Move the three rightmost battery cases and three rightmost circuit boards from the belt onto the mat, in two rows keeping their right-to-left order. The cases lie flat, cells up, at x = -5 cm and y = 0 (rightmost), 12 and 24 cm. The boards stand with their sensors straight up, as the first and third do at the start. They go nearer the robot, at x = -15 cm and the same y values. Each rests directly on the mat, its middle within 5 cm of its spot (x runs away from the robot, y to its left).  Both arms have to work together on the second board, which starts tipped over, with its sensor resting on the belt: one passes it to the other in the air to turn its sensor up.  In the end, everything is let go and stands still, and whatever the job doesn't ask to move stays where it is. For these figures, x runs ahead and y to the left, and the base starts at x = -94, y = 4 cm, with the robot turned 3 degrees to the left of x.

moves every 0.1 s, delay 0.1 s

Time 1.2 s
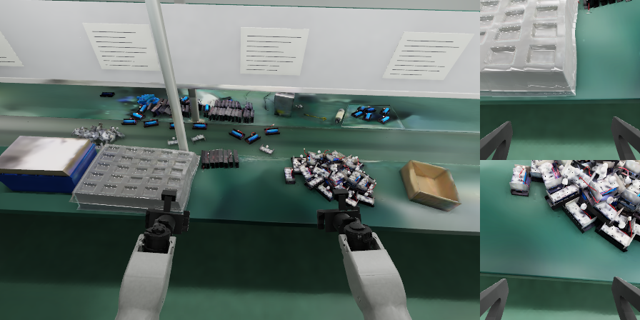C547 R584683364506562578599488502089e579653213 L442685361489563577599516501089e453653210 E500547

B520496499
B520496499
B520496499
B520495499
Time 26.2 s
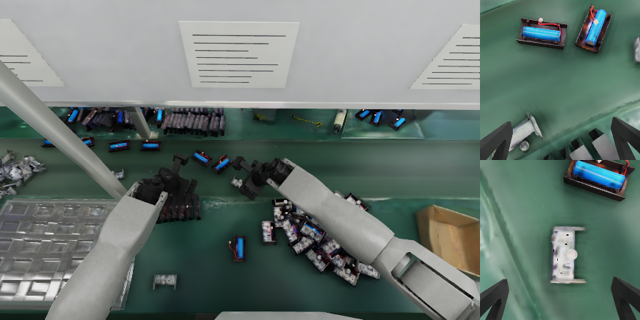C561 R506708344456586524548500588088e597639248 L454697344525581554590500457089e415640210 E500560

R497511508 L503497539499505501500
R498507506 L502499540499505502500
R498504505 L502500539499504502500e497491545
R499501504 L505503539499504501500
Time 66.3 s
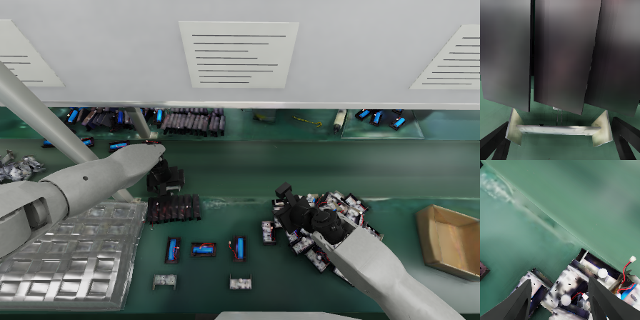C561 R533688312459577549577500564048e620637199 L433721341502599487402499478083e395603268 E500560

L500500500500499500460
L500500500500500500460
L500501500500500500460
L500501500500500500460
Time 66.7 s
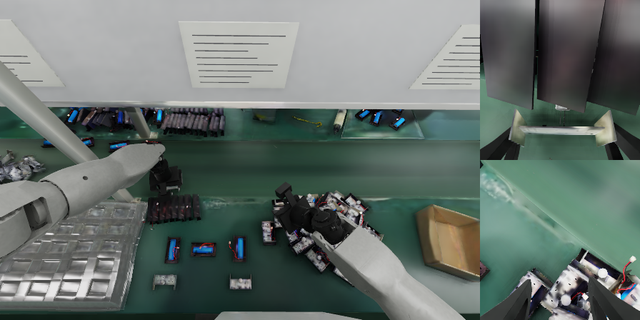C561 R533688312459577549577500564048e620637199 L433721341503599487402500478071e395603268 E500560

L500501499500500500460
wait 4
R499499503499501502507 L501493500
R498498505498502505507 L502486501
R496496511495505510500 L513474502
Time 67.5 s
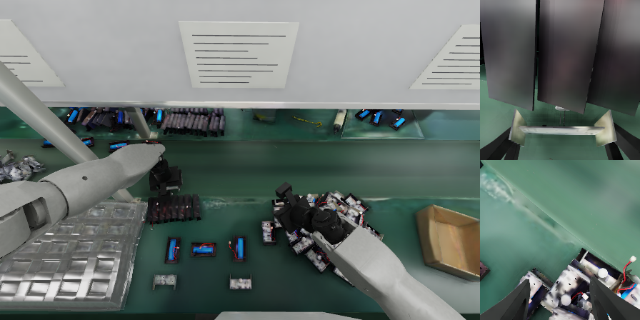C561 R534688313458577548578502563054e618638199 L434720340503599486402500478071e394602268 E500560

R493494515493507513500 L524464506
R490492517490509519500e482509506 L543456509500498499490
R488492517487511523500e480510507 L554454510499496498490
R491492520486512524500 L557459508493489494490
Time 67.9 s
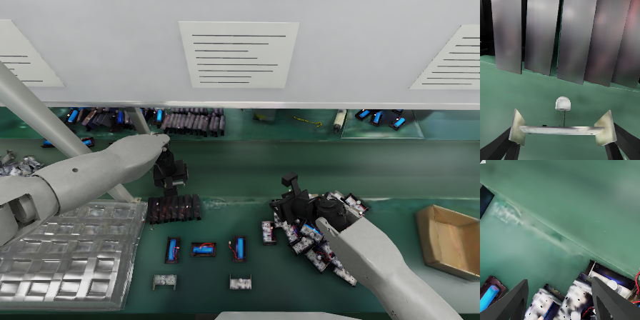C561 R530685318444571543580532551054e611641200 L446705342503599485403499474071e394599270 E500560

R493491522487513524500 L554464507488483490490
R487492516486512526500 L547469507484478489490
R486494514485512526500e476509505 L542472506483475490490
R487496512484512526500e481506506 L540475506482474489490
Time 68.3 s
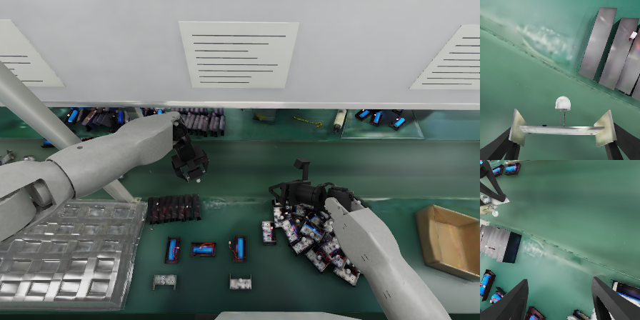C561 R528681327429557543570566527054e600645201 L467691344524592469416504446071e400600276 E500560

R493496515485512524500 L541477505481473488490
R499493522487513523500 L542479505481473488490
R488491518486512526500e470507506 L543483502480474489490
R483492515486511526500e475505507 L545487500479474489490
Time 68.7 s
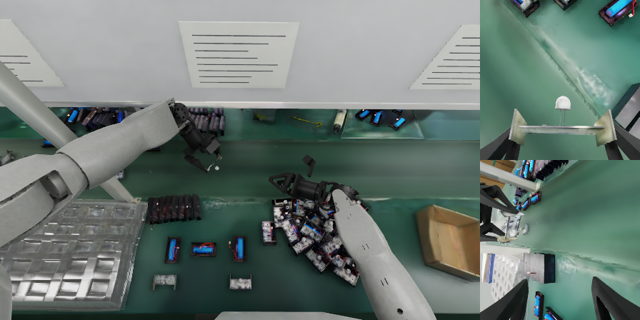C561 R526679333420539545544590500054e590648203 L483680348553576462444499417071e405603278 E500560

R491493519487512523500 L547488501479474488490
R497493522488512520500 L548491501482476489490
R492491520490510519500e487502510 L547495502484478490490
R486491514492506516500e502500511 L541500501487484492490
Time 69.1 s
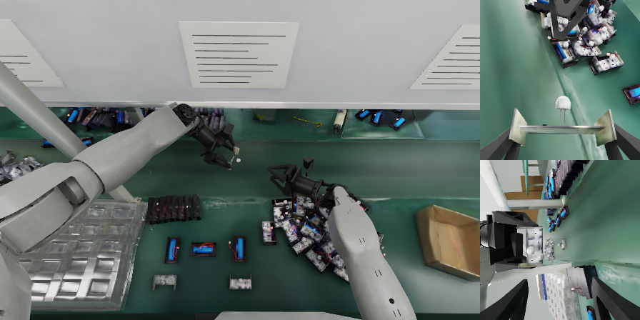C561 R523676340418522552513597479054e582649205 L501675350576557469475482405071e411609277 E500560

R495495514494505510500 L537503500490488494490
R508498516496506505500 L527504501494493496490
R502497512497504504500e515498509 L519501501496496497490
R498498506498502503500e517498507 L509501501498498499490
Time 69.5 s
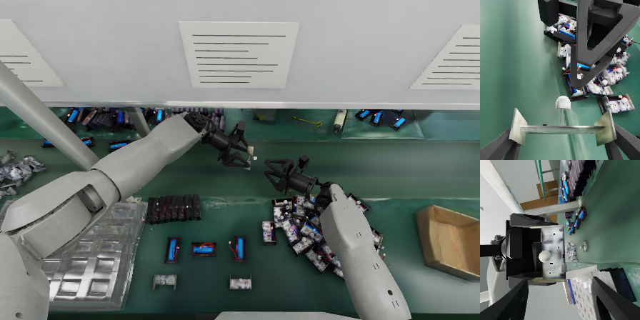C561 R520674344418516555500596472054e582649208 L513676350583549473484473405071e416614276 E500560

L504499501
R510501505
R504500503
R501499502
